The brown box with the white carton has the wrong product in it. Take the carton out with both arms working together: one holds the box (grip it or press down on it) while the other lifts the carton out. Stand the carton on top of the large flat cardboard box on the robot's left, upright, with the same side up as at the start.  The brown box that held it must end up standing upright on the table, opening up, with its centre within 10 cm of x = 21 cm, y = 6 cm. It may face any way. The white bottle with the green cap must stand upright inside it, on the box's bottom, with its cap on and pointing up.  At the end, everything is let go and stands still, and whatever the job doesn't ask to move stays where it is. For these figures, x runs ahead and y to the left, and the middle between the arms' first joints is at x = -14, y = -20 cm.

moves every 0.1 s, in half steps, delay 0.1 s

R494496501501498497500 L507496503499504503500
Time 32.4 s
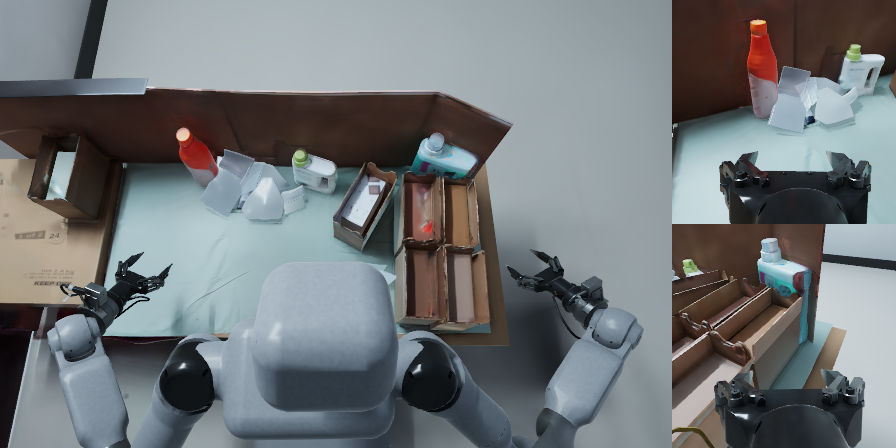C572 R628798330458558570587503549088e601751207 L378799328530559575593500463088e395754191

R490492504500496496500 L512494504498510504500
R475486506500488493500e517468494 L529486513496522509500
R466480509500482488500e522456494 L538480516496530517500
R449478513500476481492 L560472524496542524500e419448536
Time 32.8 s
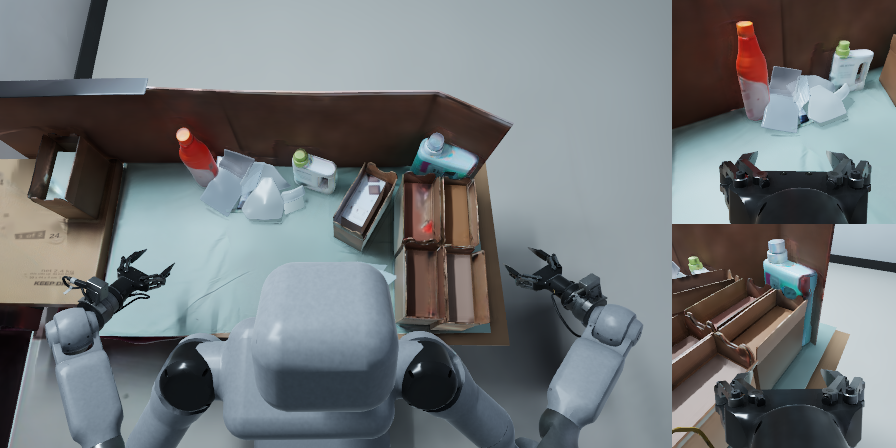C572 R624796331456560567583499555088e603748207 L382796331535563570587505451088e388751195

R441476515500472477492 L571468527495550526500e405440551
R433478518499468475490e528454507 L579470529497556530500
R429480518500466474494e532448511 L580472531500556531500
R427488515499466472492 L584474533503556531500
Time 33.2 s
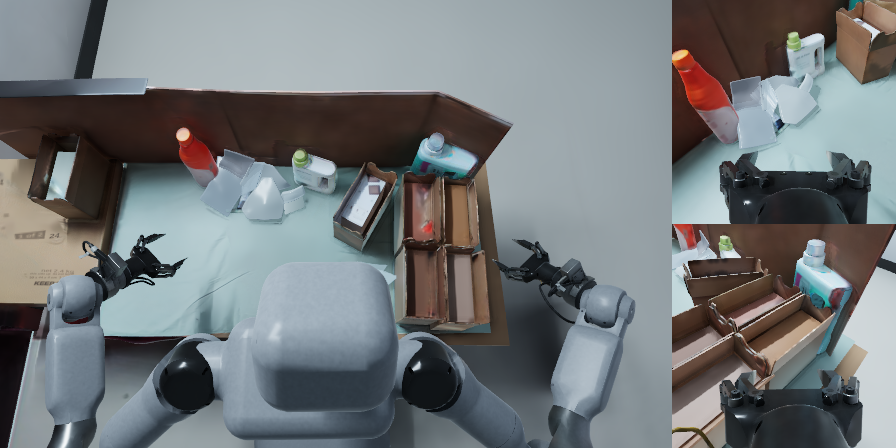C572 R614792334455567559571488569079e607741208 L395791336543571556566518427088e373742204

R430492515499464472494 L584474533505558532500
R429492518501462471491 L587478531507558531500
R428496516501464471494 L588480533508556528500
R425498516501462471492e530458533 L588484533510556527500
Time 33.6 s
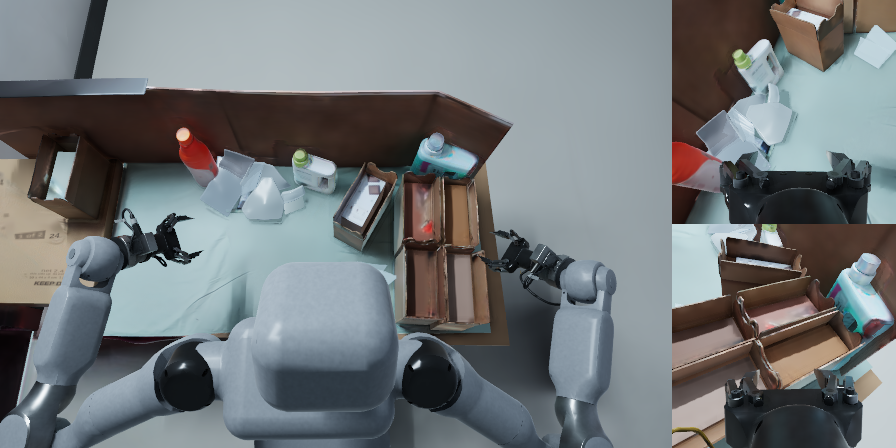C572 R599791337457577547546474585069e614733214 L413786343546580539522532408088e357728226

R425498516503462470494e533456538 L588486533512558528500
R428500513502462468491 L590490532514558527500
R426502513503460470494 L592492531513556525500
R426500513503460470492 L593496529513556525495
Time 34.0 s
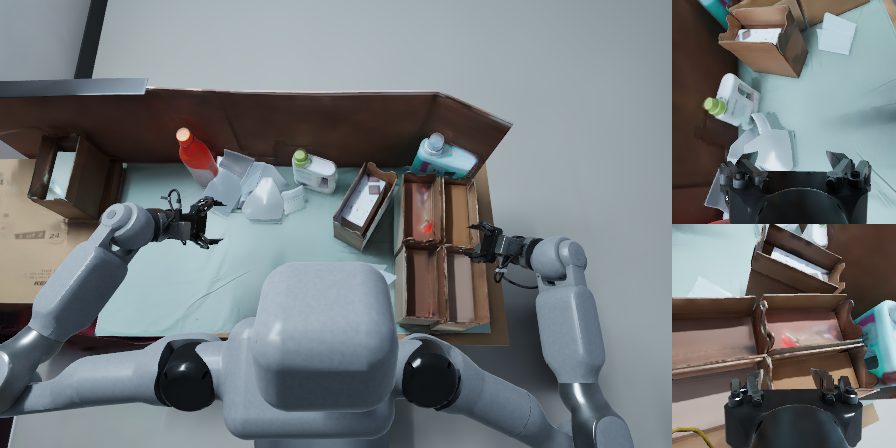C572 R587791340463585538519467592061e619726221 L429783349545584530483541410088e351711249

R426502510503460470494 L593498532515558524495
R426502513504460472491 L592502531515558524500
R427504512504460472494 L594502534515556524500
R429502511506460471492 L599502535514556522500
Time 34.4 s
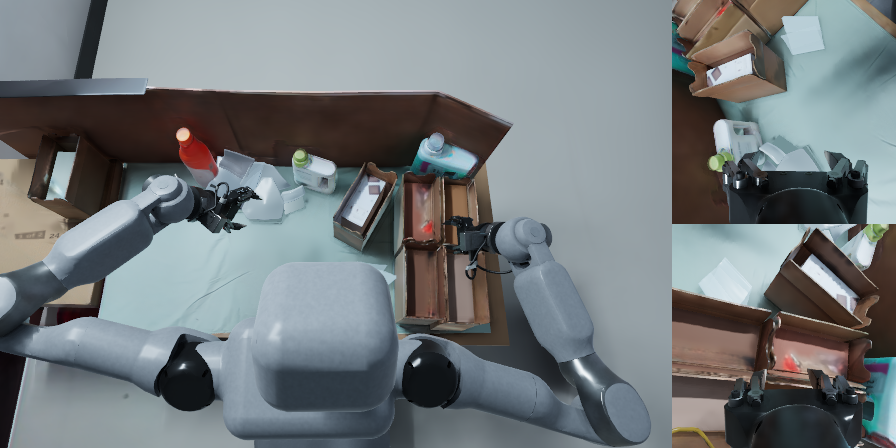C572 R574791344472591532485464592052e624719235 L448782356541589522443544431084e357689277

R428502509506460471494 L602502536515558521500
R428502509505462474491 L603504538517556520500
R430502508505462474494 L606506538516556518500
R433502509505462474492 L608508539514556519500
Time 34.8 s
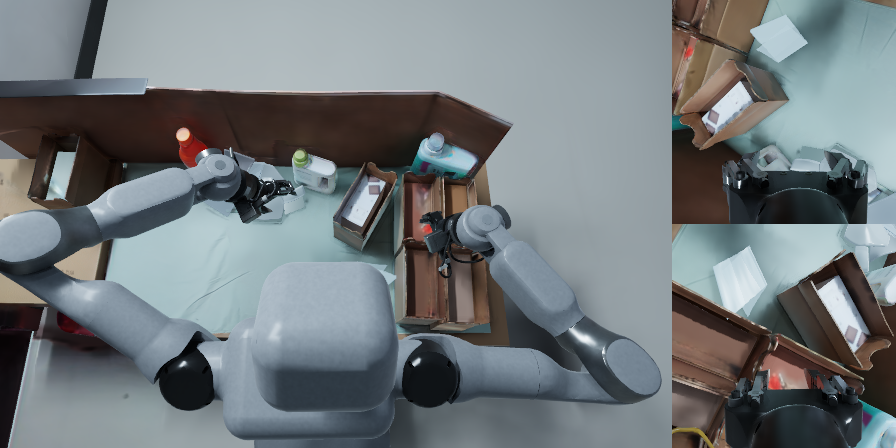C572 R560791347483594529454466582043e627710253 L469783363535592516415539465084e374677303

R430502508506462475494 L610508541514556519500
R433504509506464475491 L612508541514556519500
R433506506504464476494 L613508543515554517500
R436508507504466476492 L614508545515552517500
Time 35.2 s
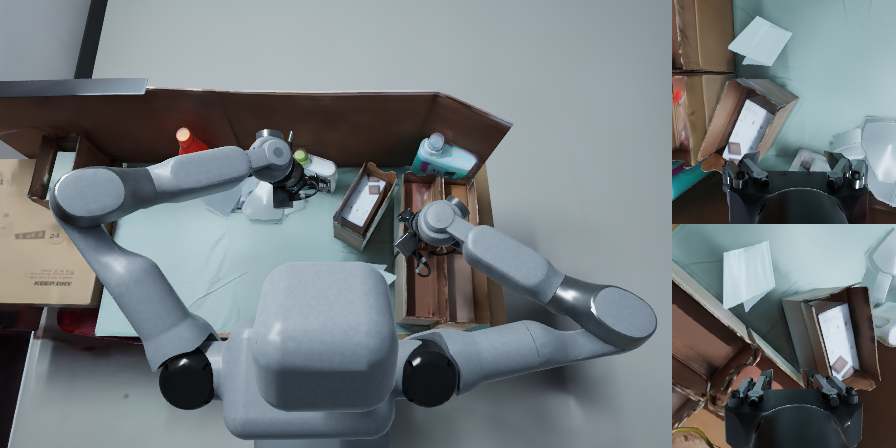C572 R545792350494595531427475563033e623699277 L493785371527596513404525512084e400674323

R439510507505468478494 L611510542513550518500
R447510505504474483493 L596510537512542516500
R457508503503478486500 L579508533510534513500
R473506502504486491500 L552506524506522510500
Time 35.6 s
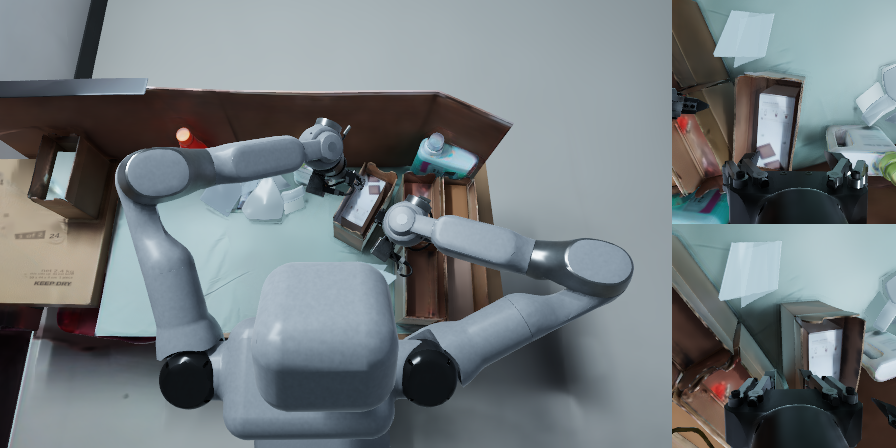C572 R535793351500594533414483547026e615692294 L511787379519597514410511543084e421676332

R482504502501492494500 L536502516503512505500e533526515
R492504498 L515502509502506503500e508522509
L508502502
hold
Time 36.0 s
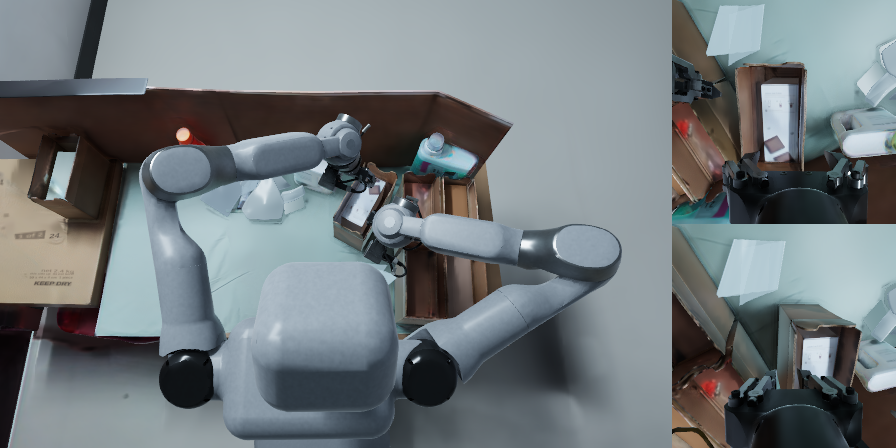C572 R532794351501594534411485544026e612691300 L516787381517597514413508548084e427679334

hold
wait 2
R489512509498504489500 L510518496501500502500
R479526520497508480500 L518534496503500505500
R476550522499506479500 L530558491502500508500
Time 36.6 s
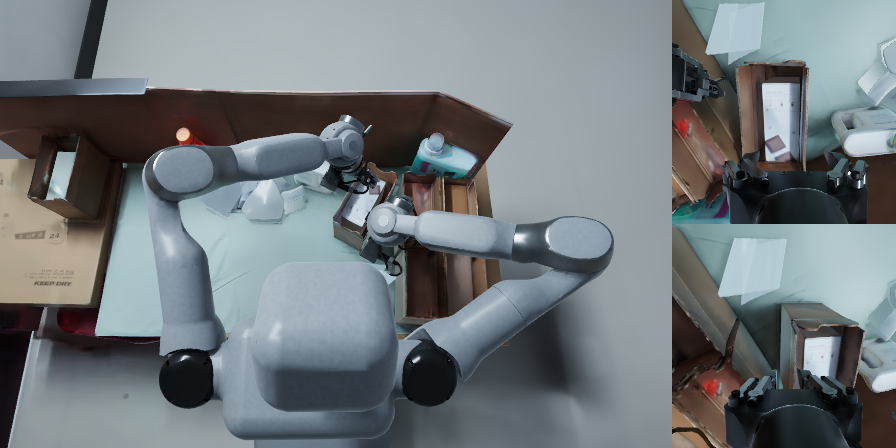C572 R531796352507594533412490546026e608691305 L517789380516597515413507548084e429680335

R484570517500506481500 L534570491504500510500e550558521
R494580506499504487500 L525578491502500508500e537572522
R498578504499502494500 L523578491500498504500
R501568502499502498495 L511570498
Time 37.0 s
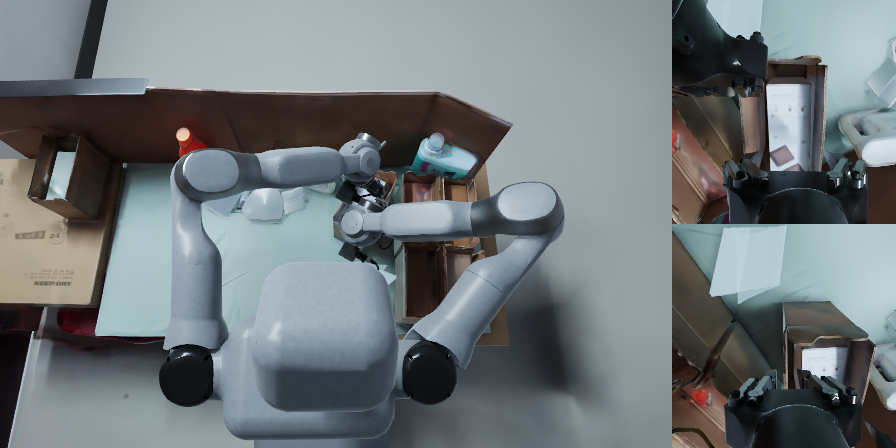C572 R528811355518593533413500549026e593695322 L523804379510598518412501548084e437692338

R499560503499500498495 L503566498503500501500e499564510
R498548501500500500492 L498554501e488560507
R498540497500500500494 L500546496
R495530491500500500490 L500532500
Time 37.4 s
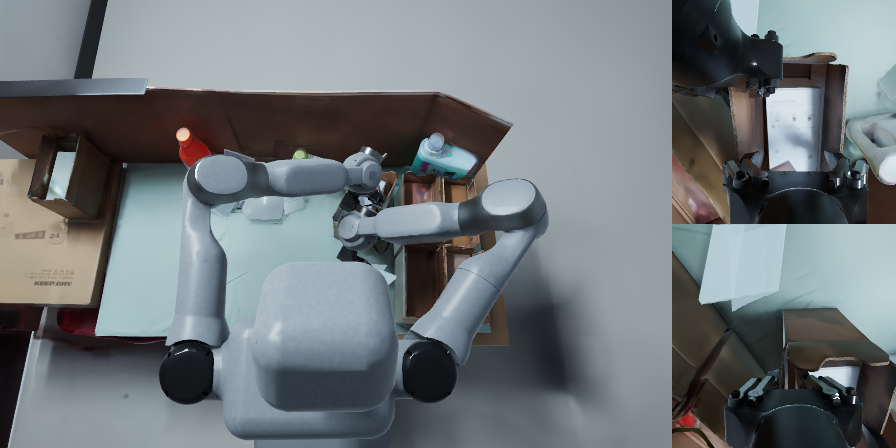C572 R527821355518593533413500550018e589701325 L524815379510598519413499548084e438702340

R490524487500500500492 L500526500501498497500
R493514493500500500495e501528502 L500522500e487536501
R498506497e510524496 L499522498e485540502
L501516494499500498494
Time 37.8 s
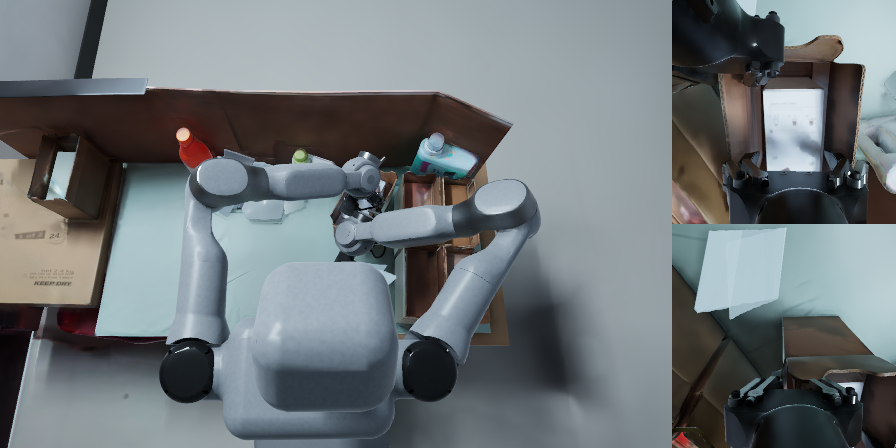C572 R526824354519593533413500550011e588704326 L524819379510597520412500548084e437706340

L502506499500500500494
R503500501500500500489 L500500500500500500460
R503500501500500500489 L499502498500500500460
R500500500500500500495 L499502498500500500460
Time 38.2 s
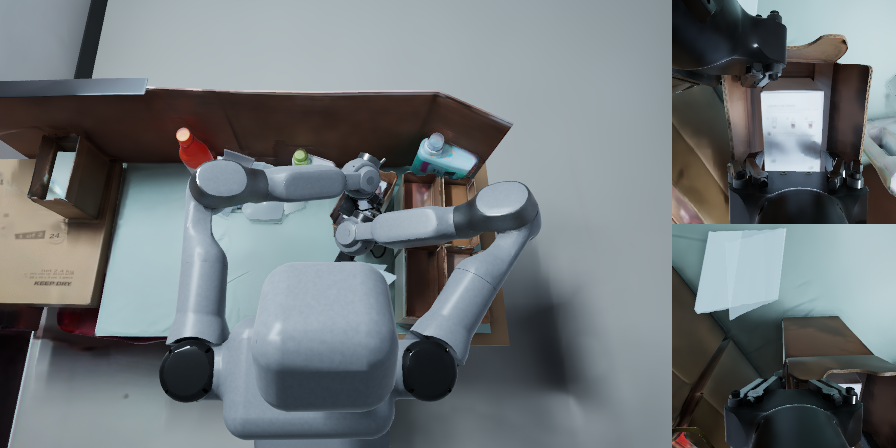C572 R526824354519593532413500550003e589705326 L524820379511597520412500548074e437709340

L499504498500500500460
L499504498500500500460
L499504498
L499502498
hold
L499502498
L499502498
hold
L499502498
L499502498
L499502498
L499502498
L499502498
L499502498
L499502498
L499502498
L499482498
L499460498
